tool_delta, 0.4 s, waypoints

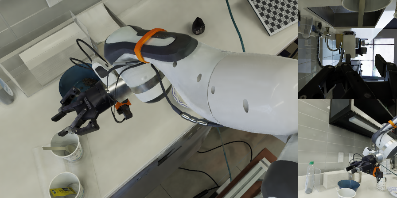R -238 664 252, -82 33 -47, 50 1 -87, 46. Camera 882, 0 89 45, 100 0 0

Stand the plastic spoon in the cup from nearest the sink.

R498505494499500501500
